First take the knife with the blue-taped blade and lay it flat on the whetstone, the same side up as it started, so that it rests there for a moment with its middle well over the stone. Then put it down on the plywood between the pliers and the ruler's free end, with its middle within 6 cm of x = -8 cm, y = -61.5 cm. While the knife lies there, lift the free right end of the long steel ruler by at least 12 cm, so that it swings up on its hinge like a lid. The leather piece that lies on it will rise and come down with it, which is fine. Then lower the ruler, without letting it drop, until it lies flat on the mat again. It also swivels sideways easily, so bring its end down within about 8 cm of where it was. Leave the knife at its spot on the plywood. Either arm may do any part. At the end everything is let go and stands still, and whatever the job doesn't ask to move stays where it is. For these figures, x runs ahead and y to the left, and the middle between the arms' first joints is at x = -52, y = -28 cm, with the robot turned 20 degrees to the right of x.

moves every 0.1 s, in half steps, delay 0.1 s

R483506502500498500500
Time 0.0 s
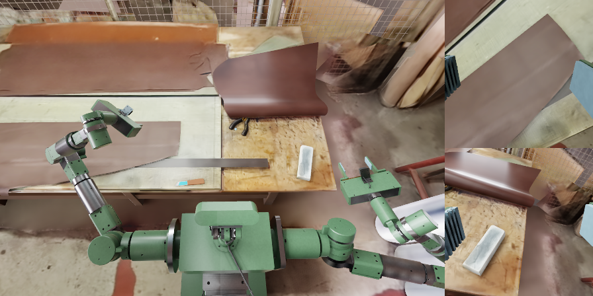C561 R618703350498538592595472513086e690711259 L409702396503583556579533448086e349700357

R468510502497496499500
R437522504494488496500
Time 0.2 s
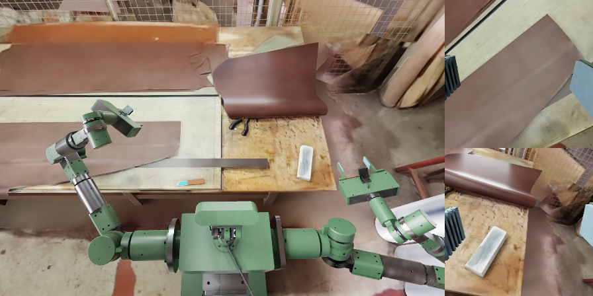C561 R615704351497538592595473515086e689706257 L409702396503583556579533448086e349700357

R411532505491484495500
R396542506488478493493
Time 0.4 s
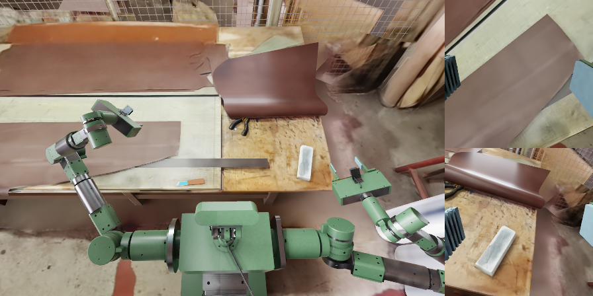C561 R608706351492540591594473520086e687698253 L409702396503583556579533448086e349700357

R387544506484474490493
R383546506482470491493e419322517
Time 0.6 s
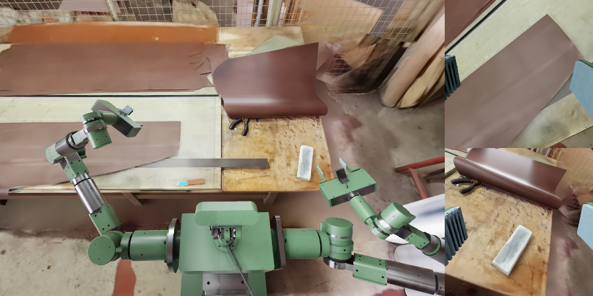C561 R593711351483546587590472532080e679677251 L409702396503583556579533448086e349700357

R383546506481468489495
R383546506481466489494
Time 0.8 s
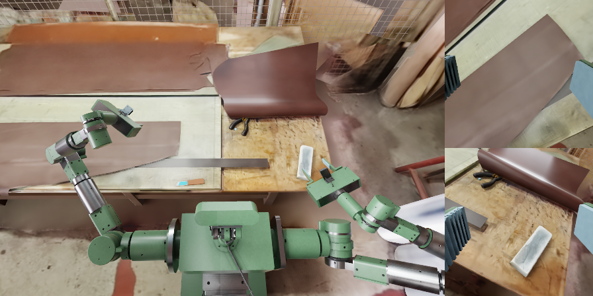C561 R580716352474552581585472545076e670660255 L409702396503583556579533448086e349700357

R381548507480464487500
R381548507480462485495
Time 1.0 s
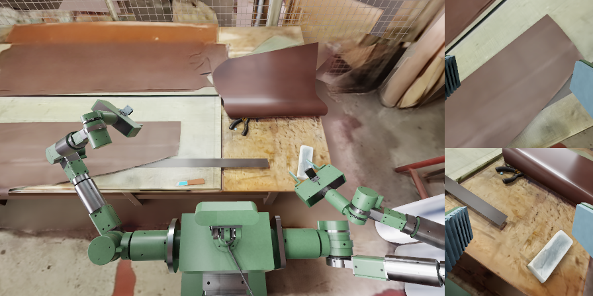C561 R571719352468557576579472554073e663649261 L409702396503583556579533448086e349700357

R382548504478462486500
R382550504478462486494
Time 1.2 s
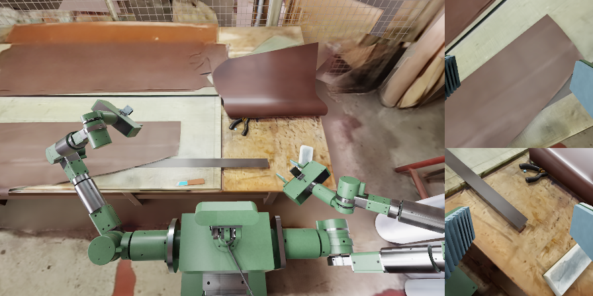C561 R555725353460566564567474569070e650635278 L409702396503583556579533448086e349700357

R380550505479462484495
R380548505479462484495
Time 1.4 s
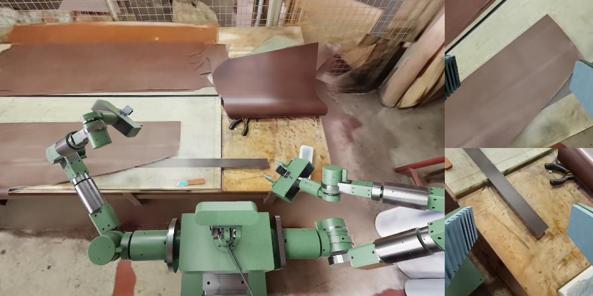C561 R542729353455572553555475580066e641630294 L409702396503583556579533448086e349700357

R381550502479462484500
R381550502479464484494
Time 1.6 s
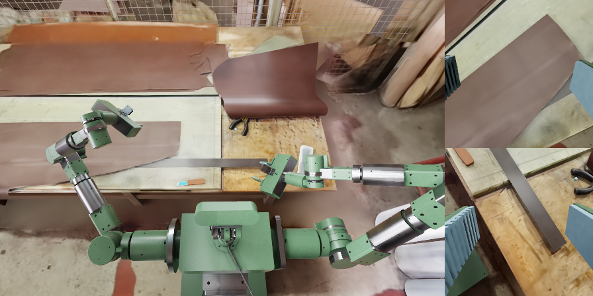C561 R529733354453578541541479589063e631630311 L409702396503583556579533448086e349700357

R378550502480466483495
R378550502480466483495
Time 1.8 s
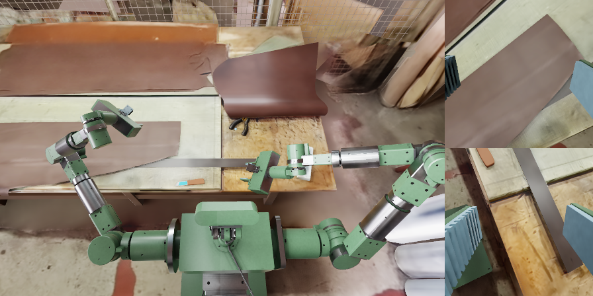C561 R520737354453582532532482593060e624632324 L409702396503583556579533448086e349700357

R380550501482468482500
R381552502483472484495
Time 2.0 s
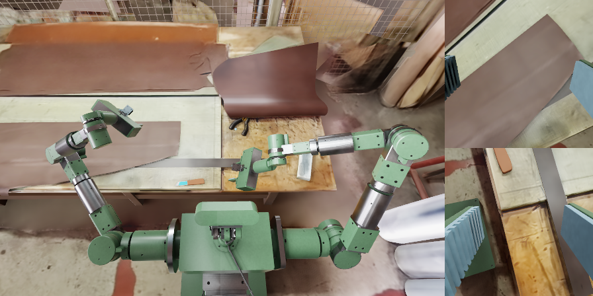C561 R504742355456588519516487598057e610639341 L409702396503583556579533448086e349700357

R380552501486474485495
R382558500489476486494
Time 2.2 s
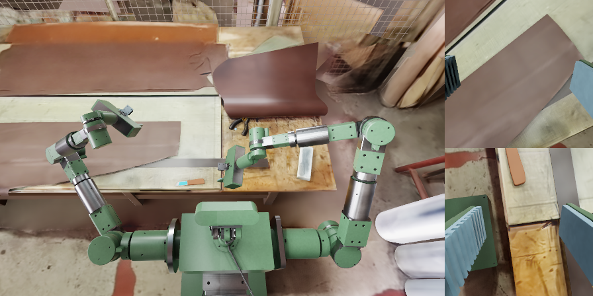C561 R492747356460591510506492599053e597646351 L409702396503583556579533448086e349700357

R385564501489478486500
R402572499491480486495
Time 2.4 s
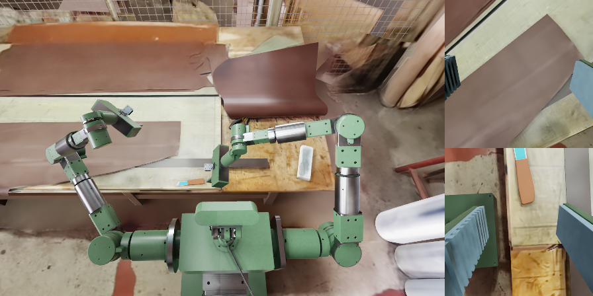C561 R480753356464593503498496600050e584654357 L409702396503583556579533448086e349700357

R414576497492482488500
R444564499495490494500
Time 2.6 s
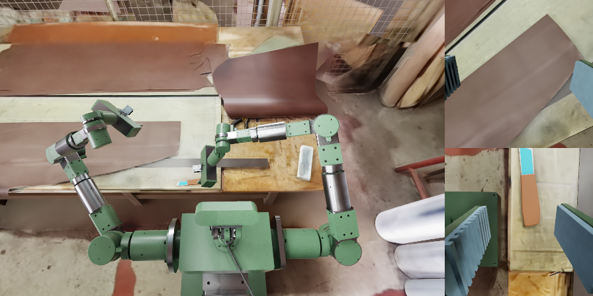C561 R473758356467594500493498600047e576660360 L409702396503583556579533448086e349700357

R468550498498496496500
R487526500
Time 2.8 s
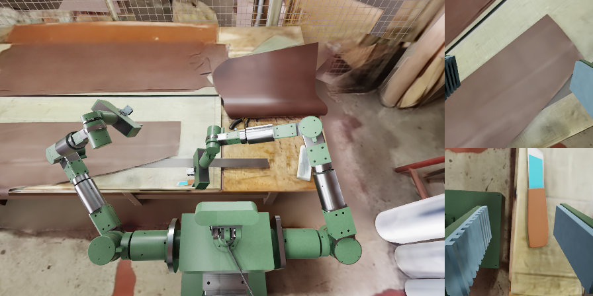C561 R467764355469595496490501600047e568666362 L409702396503583556579533448086e349700357

R496510500
R498506501
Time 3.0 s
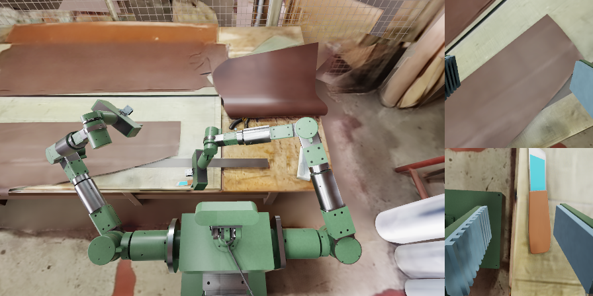C561 R467765355469595496490501599047e567667363 L409702396503583556579533448086e349700357

R498506501
R498504501
hold
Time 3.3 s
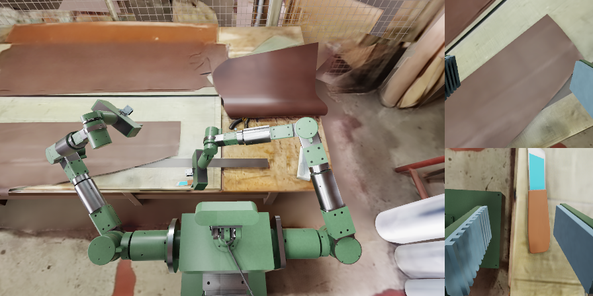C561 R467765355469595496490501599047e567667363 L409702396503583556579533448086e349700357

hold
R499516507
R500528513
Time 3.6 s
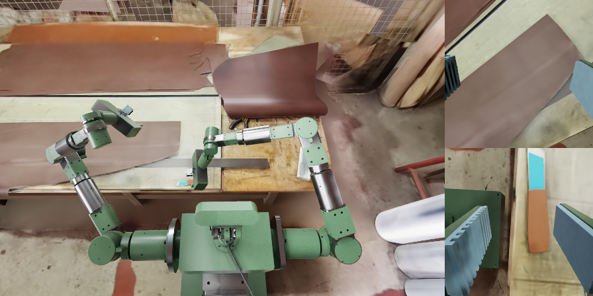C561 R467767356469595496489501599047e567668363 L409702396503583556579533448086e349700357

R499548521
R498564528500498500500
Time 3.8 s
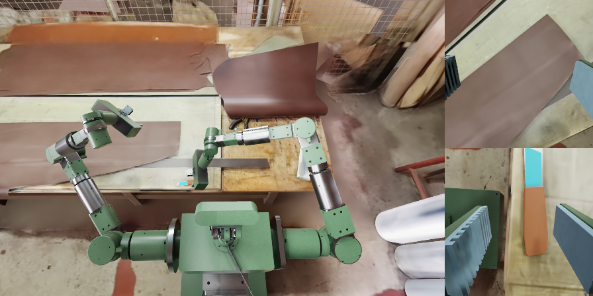C561 R467771358469595496489500599047e566671364 L409702396503583556579533448086e349700357

R499558521e496552524
R500546509e499544521
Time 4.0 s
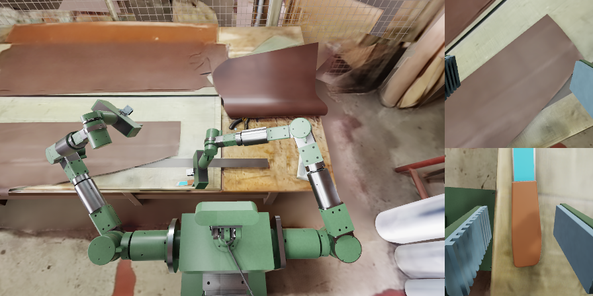C561 R467776360470595496489500599047e565674366 L409702396503583556579533448086e349700357

R499534503
R500526500
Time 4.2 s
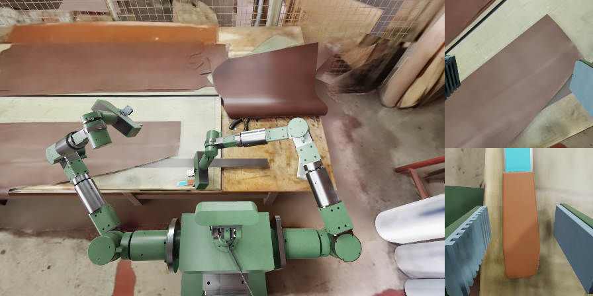C561 R467781361470595496488500599047e565679368 L409702396503583556579533448086e349700357

R500512500500500500465
R500502500500500500466
